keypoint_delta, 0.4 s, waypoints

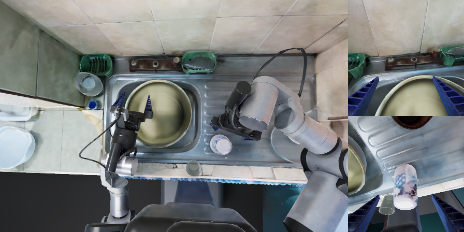R 150 747 -11, -6 97 -22, 95 -1 -33, 103. L -219 770 143, 14 25 96, 99 0 -15, 103. Camera 896, -8 99 8, 100 8 0

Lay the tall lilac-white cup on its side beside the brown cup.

R493490488488492474500495483
